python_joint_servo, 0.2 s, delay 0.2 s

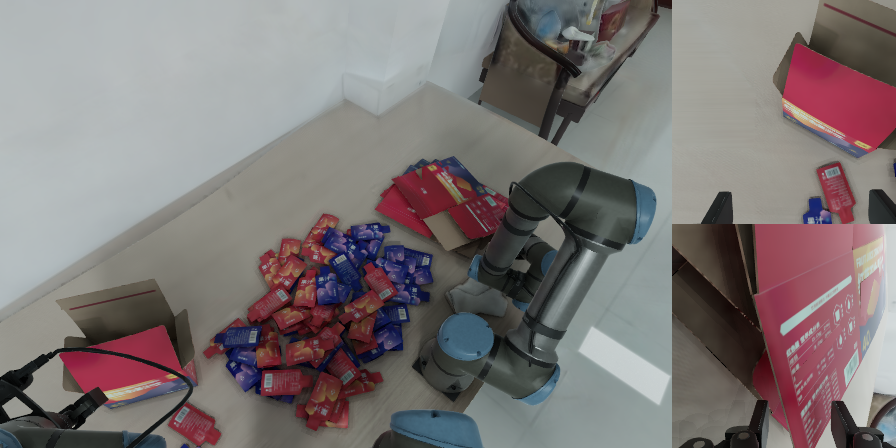R joints -167 -128 -140 52 119 -110, 113 -816 53, 65 -57 -50, 37 -33 87, 44. L joints -45 -54 -109 -85 72 41, 377 369 421, 48 0 -87, 0 -100 0, 88. Camera -26 174 1097, 42 -46 -78, -73 -68 0
right.servo_j([-2.917, -2.230, -2.445, 0.907, 2.073, -1.921])
right.gripper.move(0.044)
left.servo_j([-0.792, -0.948, -1.907, -1.485, 1.254, 0.709])
left.gripper.move(0.088)

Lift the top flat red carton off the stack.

right.servo_j([-2.881, -2.246, -2.407, 0.905, 2.046, -1.892])
